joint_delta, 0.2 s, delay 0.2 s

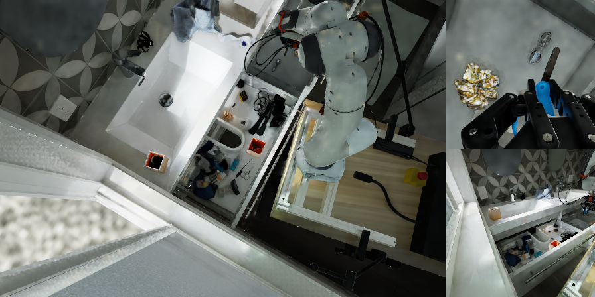R joints -47 31 -16 -121 27 151 -11, 259 -518 -102, 8 1 -100, 95 30 8, 24. Camera 303 345 1194, 7 -20 -98, -94 -33 0

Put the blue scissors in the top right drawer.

R419595542629534455424476
